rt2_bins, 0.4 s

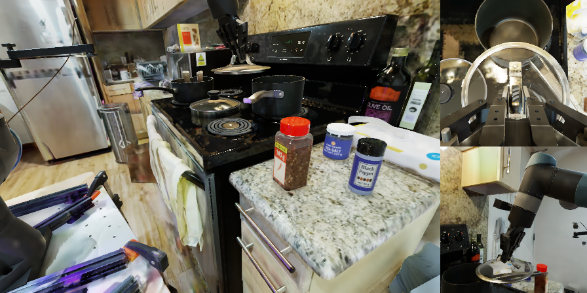R 612 171 196, 35 1 -94, 4 -100 0, 16. Camera 275 -385 213, 38 82 -43, 89 -44 -6

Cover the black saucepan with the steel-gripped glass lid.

0 197 131 119 128 128 128 255
